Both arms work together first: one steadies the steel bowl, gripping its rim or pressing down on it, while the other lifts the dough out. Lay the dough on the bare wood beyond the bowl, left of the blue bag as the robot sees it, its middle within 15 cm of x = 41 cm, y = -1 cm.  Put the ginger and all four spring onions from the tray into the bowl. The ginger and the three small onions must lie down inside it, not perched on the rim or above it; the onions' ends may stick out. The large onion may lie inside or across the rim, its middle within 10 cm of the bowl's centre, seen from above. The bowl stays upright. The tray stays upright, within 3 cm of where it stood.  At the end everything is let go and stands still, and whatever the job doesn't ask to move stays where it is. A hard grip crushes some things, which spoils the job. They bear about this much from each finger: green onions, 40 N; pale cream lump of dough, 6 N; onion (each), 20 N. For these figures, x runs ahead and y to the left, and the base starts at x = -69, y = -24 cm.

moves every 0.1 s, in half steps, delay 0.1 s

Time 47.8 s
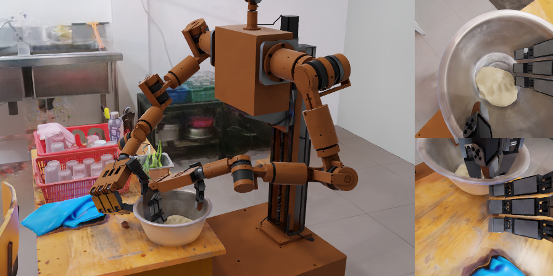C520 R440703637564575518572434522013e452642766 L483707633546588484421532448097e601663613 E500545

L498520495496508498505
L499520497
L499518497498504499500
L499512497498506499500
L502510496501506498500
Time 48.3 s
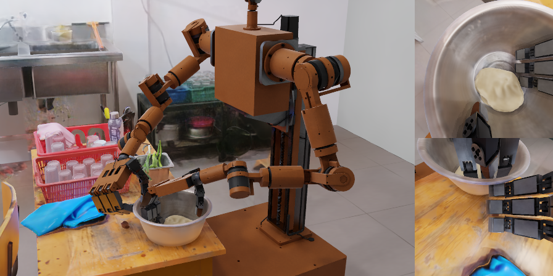C520 R440703637564575518572434522013e452642766 L482712632545586478417531453101e598661608 E500545

L503508495503510499495
L503506495504514497495
L502504496504512497496
L501500498504510497495
L504502500504506497500
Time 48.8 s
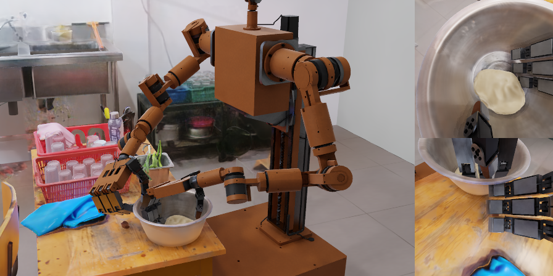C520 R441703637564575518571434522013e452642766 L482713630544586475414533462091e595660602 E500545

hold
hold
hold
hold
L498496490513510498500
L498490478524522497500
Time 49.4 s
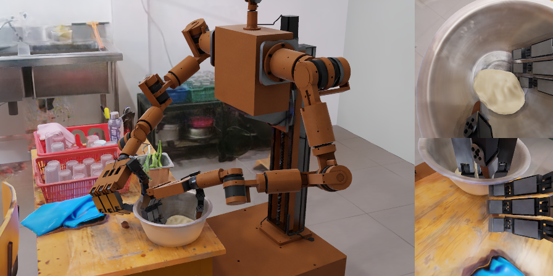C520 R441703637564575518571434522013e452642766 L482713629543587476412535468091e592659600 E500545

L496482473534526496500
L495480470540526494500
L493478476536520492496
L492478485531514494500
L497484496520496492500
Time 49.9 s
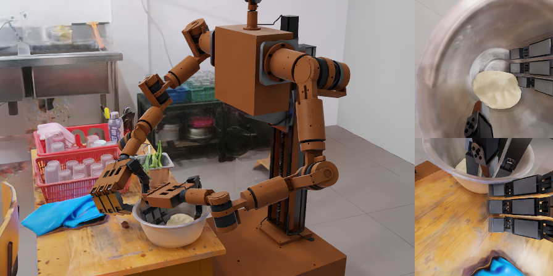C520 R441704637564575518571434522013e452642766 L482710623545589492410544496086e580655594 E500545

L502488508510480490500
L508492515502468488500
L511496517499456486500
L511496522494452486496
L513500523491450484500
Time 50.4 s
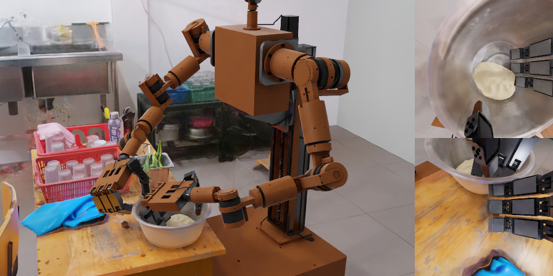C520 R441703637564575518571433522013e452642766 L483707627555583513421556477083e588657596 E500545

L506498519488456489500
L504506514486464492500e538514539
L498510512484476496495e515530574
L492516511484482496495
L488520514484484496495
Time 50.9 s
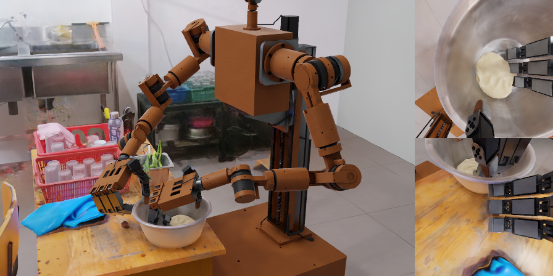C520 R441703637564575518571433522013e452642766 L484707633556579525439559447075e600660606 E500545

L486528513479486498495e487528627
L484528512479488498495e482520636
L485526519483490498495
L490522510487494500496
L493516505491496500495e491498559
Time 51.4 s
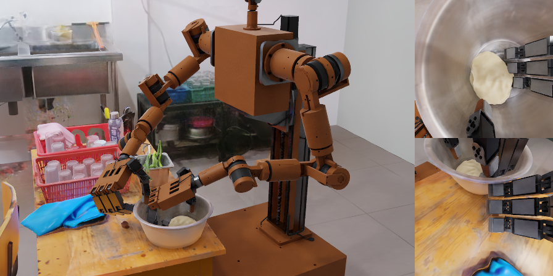C520 R441704637564575519571434522013e452642766 L479714637554582517447549431051e597665633 E500545

L499508502e493498542
L501502503500500500495
L500502500498500499495
hold
hold
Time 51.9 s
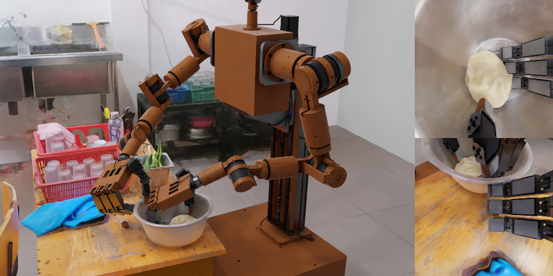C520 R441703636564575518571433522013e452642766 L479715637554582516448548429054e596665639 E500545

hold
hold
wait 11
L506500497498512499500
L512498495495522497500
L516498491494528494495
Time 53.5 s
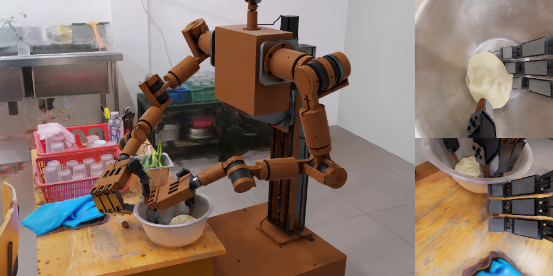C520 R441703637564575518571433522013e452642766 L480715636556582510443547432054e596665632 E500545

L516500488494532494495
L515500490497528496496
L511498488500522496500
L507490488512510499500e496494461
L504484488523500503500e505494473
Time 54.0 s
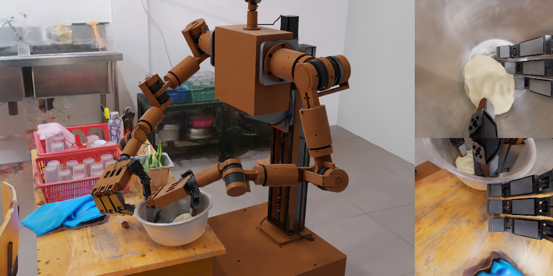C520 R442704637564574519571433522013e452642766 L483714633559581496431547445042e594664616 E500545

L502478492537494504500
L498472490544492503500
L498476492537492504500
L497480496529494504500
L500488500515496501500
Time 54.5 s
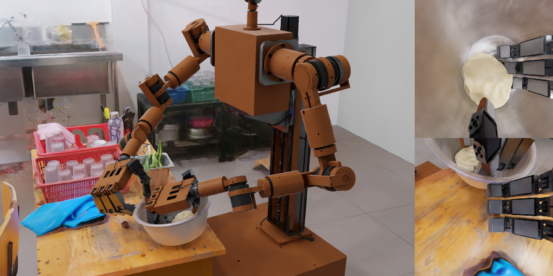C520 R442704637564574519571433522013e452642766 L483709631556580523431560459042e596663610 E500545

L501496503
hold
hold
hold
L500496504498506504500
L500494509497510505500
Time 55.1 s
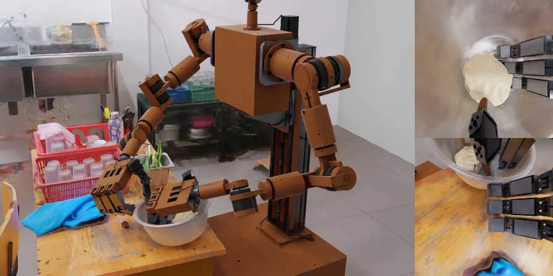C520 R442704637564575519571433522013e452642766 L483709630555579526431561460042e596662609 E500545

L499492515496514507495
L499492520493518510495
L498490521493518510495
L499490522494518508495
L500492516494514506495
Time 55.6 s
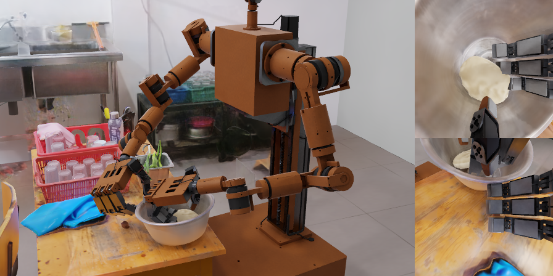C520 R442703637565574518571433522013e452642766 L482706634551586510420551468031e594662609 E500545

L499494511497510505495
L501498507
L500498504502500501495
hold
hold
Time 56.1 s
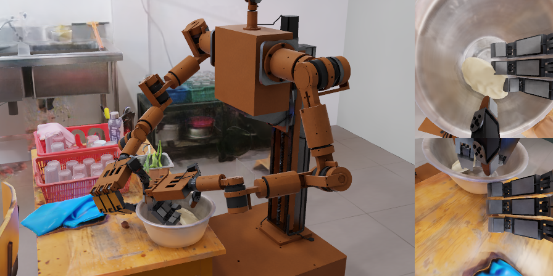C520 R442702636565574517571433522013e452642766 L483706636549587508418549471020e593662608 E500545

hold
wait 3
L505496498497504496500
L513494500495506493500
L519490499493508492500
L524488497490510490500
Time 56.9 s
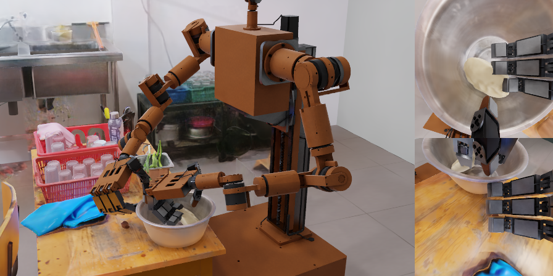C520 R442702636565574517571433522013e452642766 L484704636552585504419551472020e592661606 E500545

L524488497490510490500
L524490497490510488500
L522490498492508489500
L520492497490508493500
L513496498494506494500
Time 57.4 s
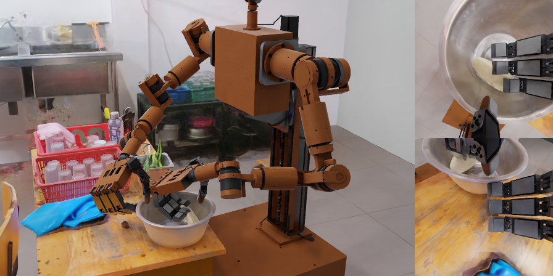C520 R442702636565574517571433522013e452642766 L490701636560580494422557475020e590659599 E500545

L505498498
hold
hold
hold
hold
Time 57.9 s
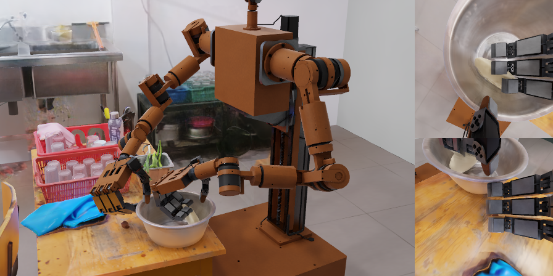C520 R442702636565574517571433522013e452642766 L492701636561578491422558475020e589658598 E500545

hold
hold
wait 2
L502500501503498499500
L505498503505496498500
L510494507508494498500
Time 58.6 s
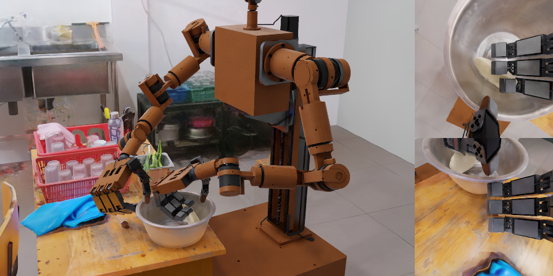C520 R442702636565574517571433522013e452642766 L492701636562578493423559475020e590658598 E500545

L511494508511494497500
L513494509511494497500
L513494509509492496500
L511496506506494497500
L507496504505498498500
